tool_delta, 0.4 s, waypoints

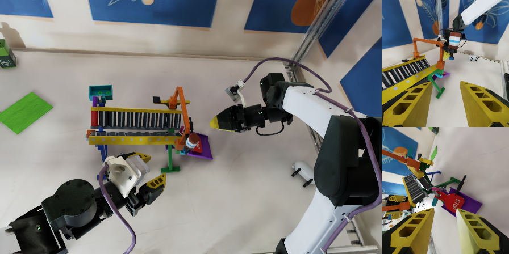R 140 583 384, -87 49 -2, 43 79 44, 37. L -17 512 215, 72 17 67, 68 0 -73, 46. Camera 699, 10 84 54, 99 -12 0

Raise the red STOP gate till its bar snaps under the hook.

R530547531524491539501 L500500500500500500499
